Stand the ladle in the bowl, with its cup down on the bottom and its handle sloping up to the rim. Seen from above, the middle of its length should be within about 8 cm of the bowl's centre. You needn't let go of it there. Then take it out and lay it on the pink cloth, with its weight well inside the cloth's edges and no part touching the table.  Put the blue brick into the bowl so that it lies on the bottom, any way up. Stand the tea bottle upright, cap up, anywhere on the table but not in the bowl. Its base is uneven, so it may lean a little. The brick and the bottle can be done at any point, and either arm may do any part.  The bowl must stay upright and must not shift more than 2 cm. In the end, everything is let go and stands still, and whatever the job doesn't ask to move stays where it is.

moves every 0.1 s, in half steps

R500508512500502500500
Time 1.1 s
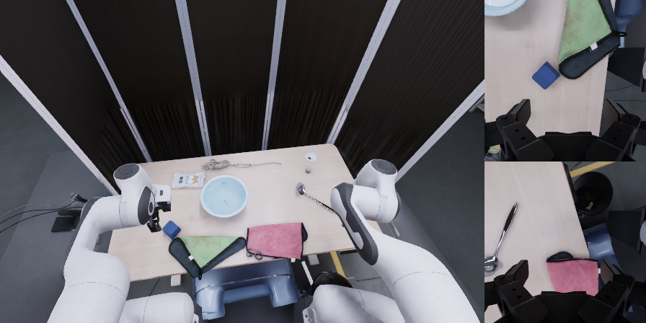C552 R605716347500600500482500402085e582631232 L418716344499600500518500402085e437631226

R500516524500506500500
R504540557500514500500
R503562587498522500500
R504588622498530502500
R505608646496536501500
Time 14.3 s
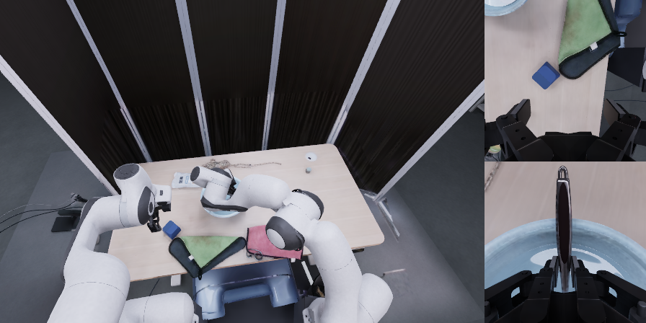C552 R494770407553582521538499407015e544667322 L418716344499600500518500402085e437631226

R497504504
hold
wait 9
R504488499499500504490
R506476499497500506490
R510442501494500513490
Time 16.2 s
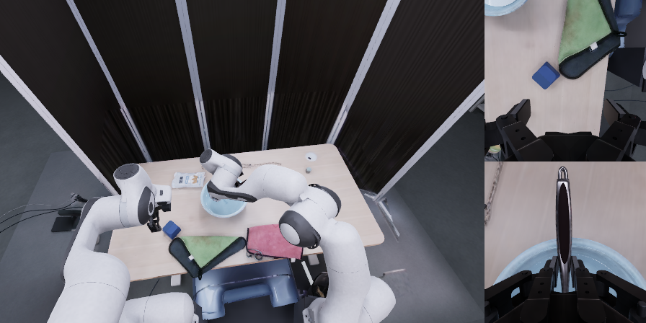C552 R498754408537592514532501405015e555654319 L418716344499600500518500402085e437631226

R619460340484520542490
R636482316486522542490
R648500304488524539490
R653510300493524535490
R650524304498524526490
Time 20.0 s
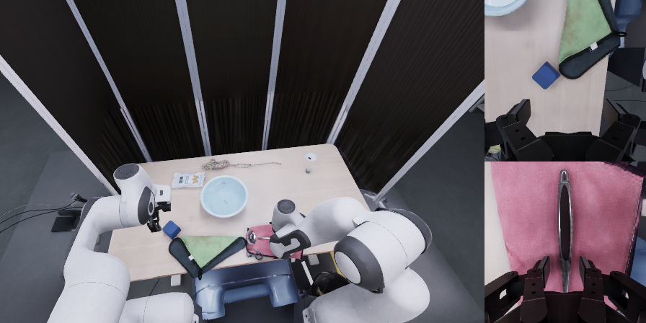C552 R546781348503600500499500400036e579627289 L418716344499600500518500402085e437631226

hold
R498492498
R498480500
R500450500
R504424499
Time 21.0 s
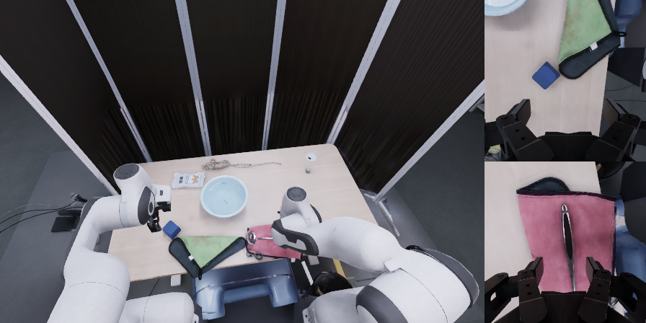C552 R555757350504600500486501401052e583624261 L418716344499600500518500402085e437631226

R636374482499538506511
R640378482499540506521
R638382482501540508512
R624392484501536508519
R613400486501532506511
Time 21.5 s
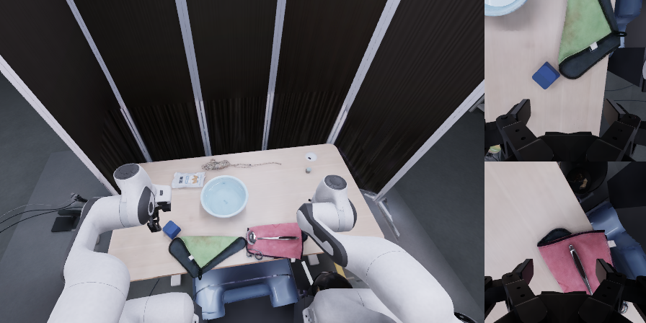C552 R581737348501600501458501409077e585629238 L418716344499600500518500402085e437631226

R584422490499522504511
R559442495497514504505
R531466496496506501500
R514482498
R504490499494498501500
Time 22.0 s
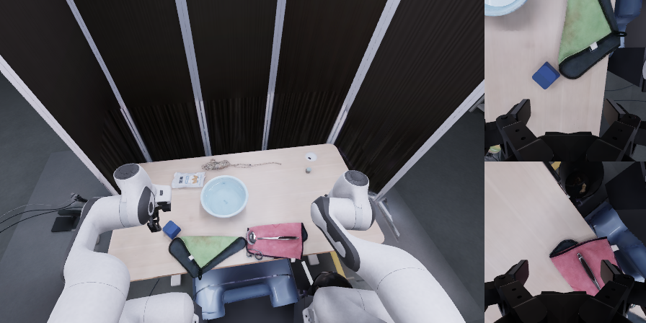C552 R590729347501600502449503414084e583631231 L418716344499600500518500402085e437631226

R502492498494496501500
R502492498496496501500
R502492502
R502496502
hold
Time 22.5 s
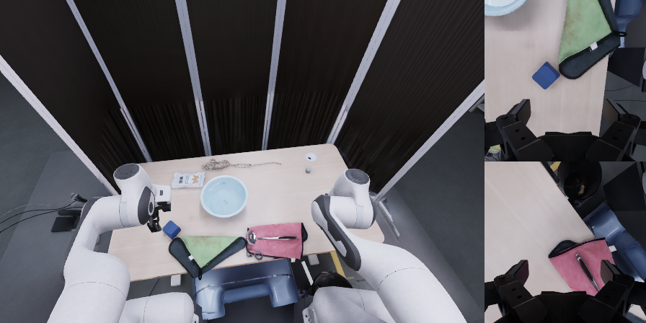C552 R591727347501600501450501413084e583631231 L418716344499600500518500402085e437631226

hold
hold
hold
hold
hold
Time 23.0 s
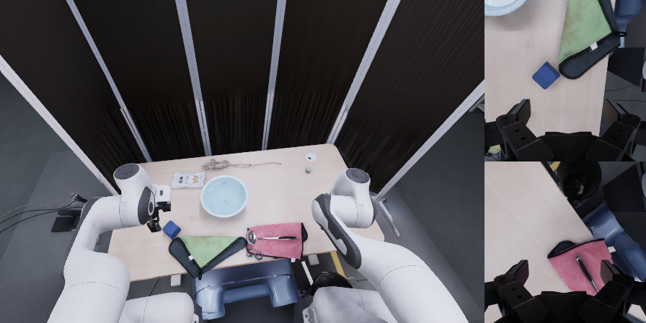C552 R591728347500600500451500413084e583631232 L418716344499600500518500402085e437631227

L497516506500508500500
L494532511500516500500
L486576526500538500500
L478618539500558500500
L472662551498578500500
L469690556496590499500
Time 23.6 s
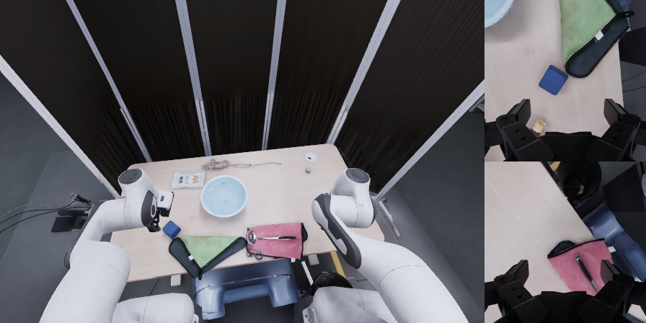C552 R591728347500600500451500413084e583631232 L415730349500600502490502401085e434628237

L469692558496592501500
L469686558496588501500
L475646547496570501500
L478610537495554503500
L486564528498534502500
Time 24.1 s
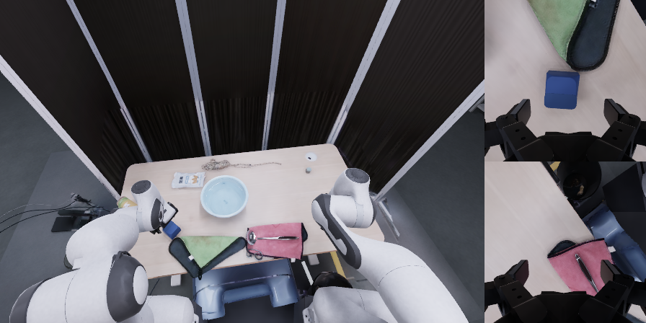C552 R591728347500600500451500413084e583631232 L411758356500600500448500415085e428624264

L490528525500520502500
L495508519502510500500
L496500514502506500500
L497500510
L499502508
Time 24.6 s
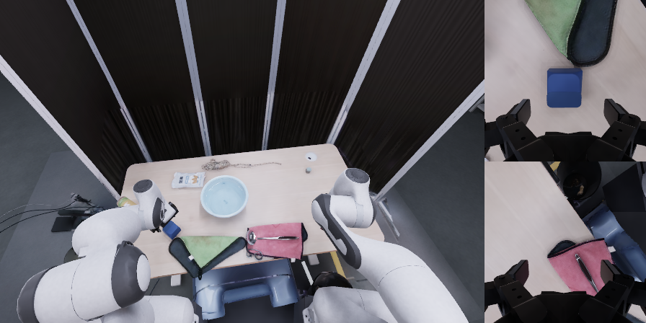C552 R591728347500600500451500413084e583631232 L410760358500600499443499418085e427624269

L499504506
L499504504
L500504502
hold
hold
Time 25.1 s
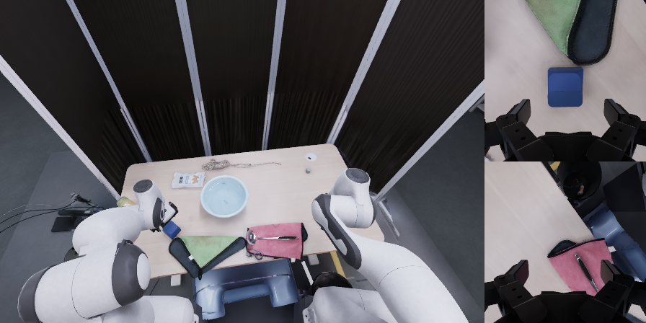C552 R591727347500600500451500413084e583631232 L410760358500600500442500418085e427624270

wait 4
L500512500
L500524500
L498552502
L498578500
L498598498
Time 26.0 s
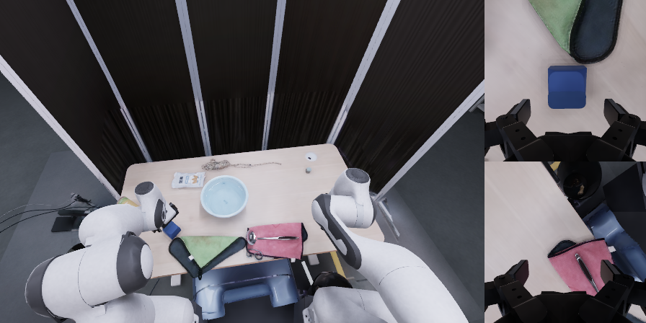C552 R591727347500600500451500413084e583631232 L409766360499600501442500418085e427625276

L499610494
L501602494
L503590494
L505568497
L506550501
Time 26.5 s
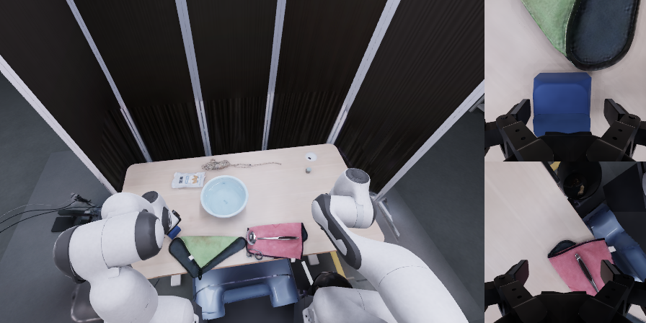C552 R591728347500600500451501413084e583631232 L408783358499600500442499418085e428630292

L505532505
L505518507
L505510505
L505504505
L506502503
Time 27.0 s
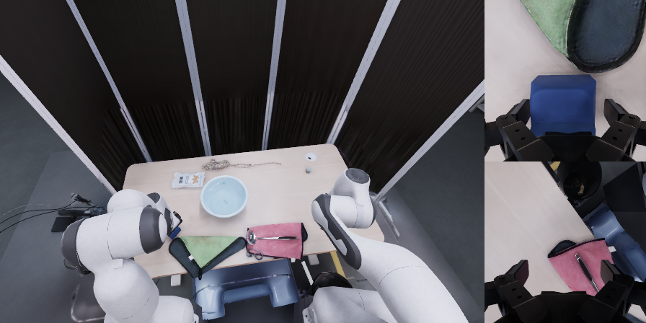C552 R591728347500600500451501413084e583631232 L409786359499600499442499418085e428631296

L506500503
L506500501
L504500501
hold
hold
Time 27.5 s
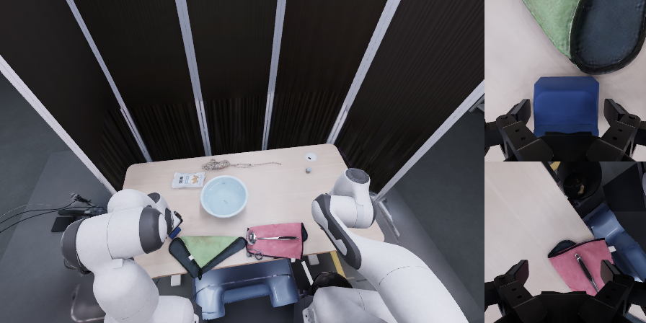C552 R591728347500600501451501413084e583631232 L409786359500600500442500418085e428631296

hold
hold
hold
hold
L500500500500502500460
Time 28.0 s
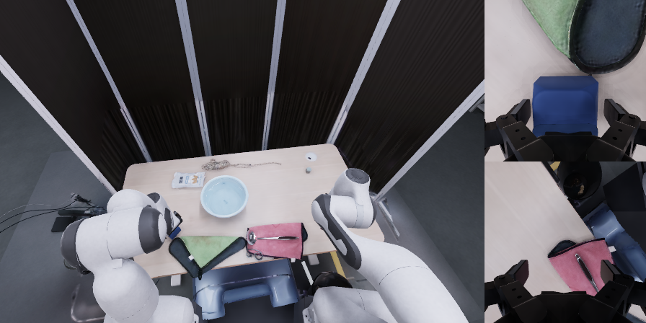C552 R591728347500600501451501413084e583631232 L409786359500600500442500418083e428631296

L500500500500502500460
L500500500500502500460
L500500500500500500460
L500500500500500500460
L500500500500500500460
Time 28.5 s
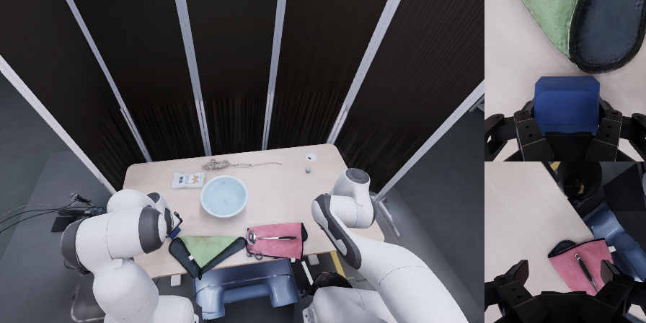C552 R591728347500600500451501413084e583631232 L409786359500600500442500419060e428631296

L500490500500500500460
L500480500500500500460
L500454500
L500428498
L501392496
